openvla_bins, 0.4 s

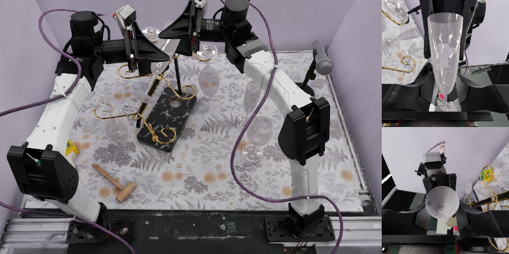R -67 -227 746, -100 -7 3, 1 30 95, 49. L -68 -169 729, 98 -13 18, 14 -25 -96, 46. Camera 940, -2 -52 -85

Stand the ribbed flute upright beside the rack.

136 130 128 135 131 128 119 128 128 127 129 128 128 235
